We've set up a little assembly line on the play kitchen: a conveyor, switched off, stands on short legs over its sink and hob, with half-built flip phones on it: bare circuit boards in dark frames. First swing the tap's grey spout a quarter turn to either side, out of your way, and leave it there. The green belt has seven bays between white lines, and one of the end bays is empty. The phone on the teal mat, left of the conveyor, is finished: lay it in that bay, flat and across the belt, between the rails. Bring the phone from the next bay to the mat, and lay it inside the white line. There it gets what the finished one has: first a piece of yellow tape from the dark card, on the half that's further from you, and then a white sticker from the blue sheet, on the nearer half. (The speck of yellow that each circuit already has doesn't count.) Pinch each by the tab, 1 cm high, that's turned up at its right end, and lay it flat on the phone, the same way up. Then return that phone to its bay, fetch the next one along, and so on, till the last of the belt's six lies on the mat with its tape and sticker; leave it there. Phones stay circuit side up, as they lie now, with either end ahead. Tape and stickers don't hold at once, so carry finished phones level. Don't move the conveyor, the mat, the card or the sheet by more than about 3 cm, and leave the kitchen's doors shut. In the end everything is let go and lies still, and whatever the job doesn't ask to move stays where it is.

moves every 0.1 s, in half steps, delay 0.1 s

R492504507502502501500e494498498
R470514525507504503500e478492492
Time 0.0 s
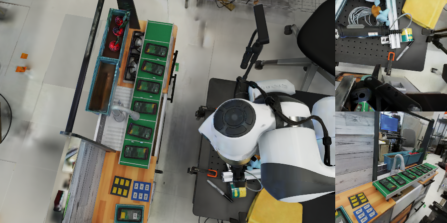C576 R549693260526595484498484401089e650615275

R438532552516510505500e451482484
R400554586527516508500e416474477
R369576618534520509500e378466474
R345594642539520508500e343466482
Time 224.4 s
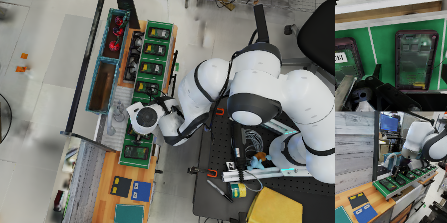C576 R468804304485599505473500404087e553656306

R490520490
R489516491500498503493
R488516493500498503493
R488514493500498503487
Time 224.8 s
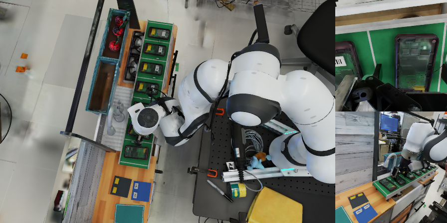C576 R468805303485599505473500404083e552656306

R488514493499498502494
R489514494499498502487
R490512497499500502493
R489508501500500503487
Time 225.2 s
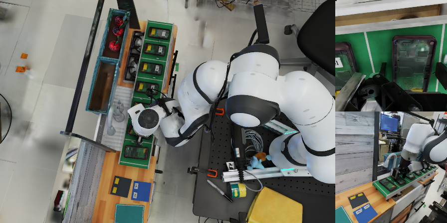C576 R468806302484599504474500403070e552657305

R489504504502500501494
R490500502500500500487
R494498501500500500493
R499496502500500500460
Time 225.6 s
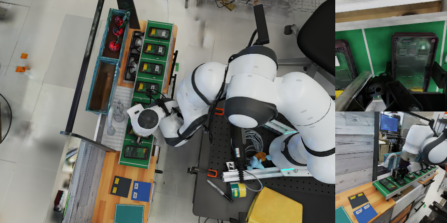C576 R467807303483598504474500403059e551658305

R503496500498500499460
R503492500498500499460
R503486500498500499460
R503472500
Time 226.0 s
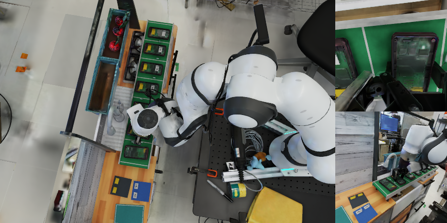C576 R467807303483598504474500403059e551658305

R504460498
R505442491
R508428483
R512426456501498496490
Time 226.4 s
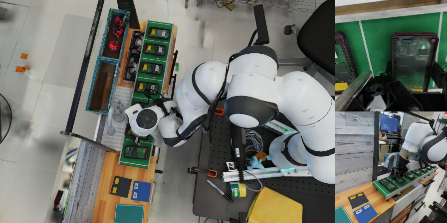C576 R464804302482598504474499403059e552657305

R515428430499496494490
R518444391499494494490
R515458363501494493490
R511472339501494493490
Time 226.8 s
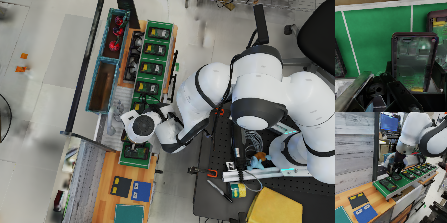C576 R462796291481598503478499403059e553652301

R507478329502492494490
R502484328502492494490
R494486334504492495490
R487494346502492497490
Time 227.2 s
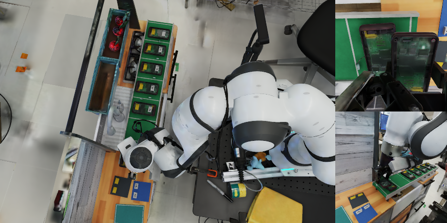C576 R461795263482598502483499401059e550651289

R482504353502492497490
R480524361500494497490
R481538367500494497490
R479550373
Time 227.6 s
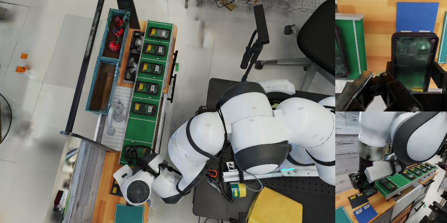C576 R459794239482598502489500401059e547654277

R478556377500496497490
R478558390500496497490
R479558398
R480560420500498497490
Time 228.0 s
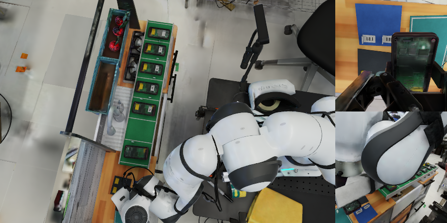C576 R458802220482598501493500400059e543664268

R482560437
R483558461
R486554479
R489548491
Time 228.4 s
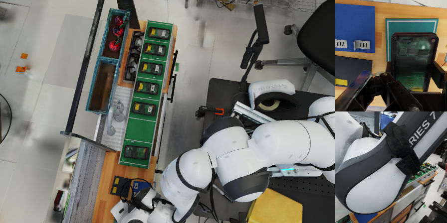C576 R456811210482598500494499400059e541674262

R491542498
R492532501
R492526501
R493520499
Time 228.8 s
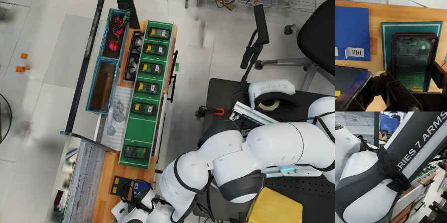C576 R456818210483599500493499400059e540680261

R493516499
R496512499
R496508499
R494504501
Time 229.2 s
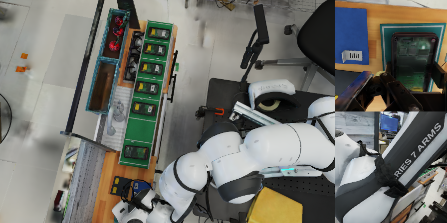C576 R456820210483599500493499400059e540683261

R494500501
R494498501
R496498499
hold
hold
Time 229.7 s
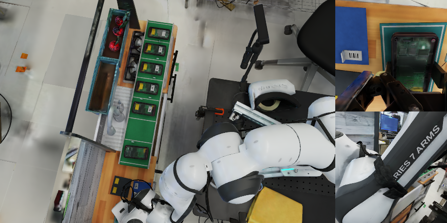C576 R455821210483599501493499400059e540683260

hold
hold
hold
hold
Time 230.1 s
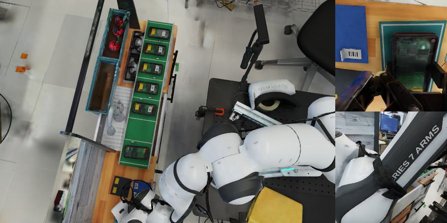C576 R455820210483598501493500400059e540683260

hold
R502500501501498498528
R500500503501498498528
R500500500500498500528
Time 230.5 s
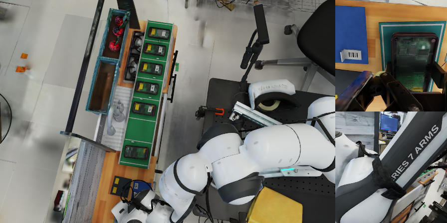C576 R455821210483599501493500400063e540683260

R500500500500498500520
R503496500500498500508
R503490500
R503474500
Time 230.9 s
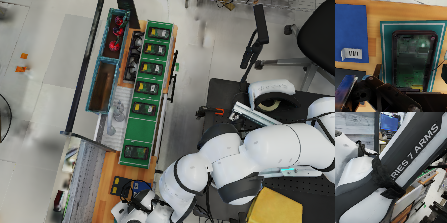C576 R455820210483599501493500400087e540683260

R503458500
R498444512500502500494
R497436523500502500494
R491444557500508497477
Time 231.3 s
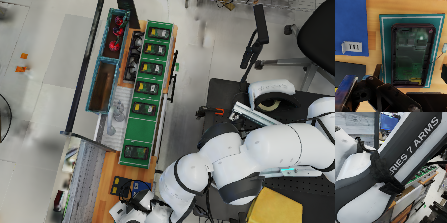C576 R453817210482598501493500400083e540682260

R487456587499510494482
R477472622499514494460
R469484641498518496475
R467494640497518498460
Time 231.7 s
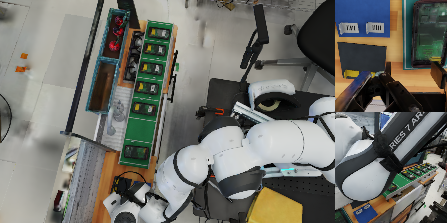C576 R447812222482598503487501401053e540679265

R466498632497516498476
R468504607497512498476
R470512586498508499490
R475520560497506500494
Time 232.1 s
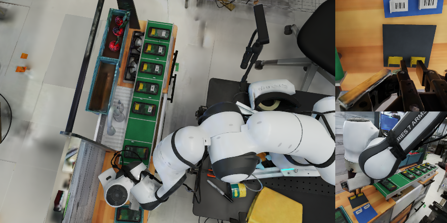C576 R441812243483598505479501402018e539679274

R479526542
R485524529
R487518520
R490510512
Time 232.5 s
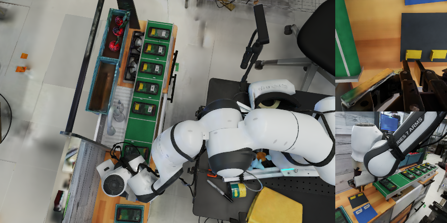C576 R439815250483598505478501403015e538683277

R494504508
R496500505
R498498503
hold
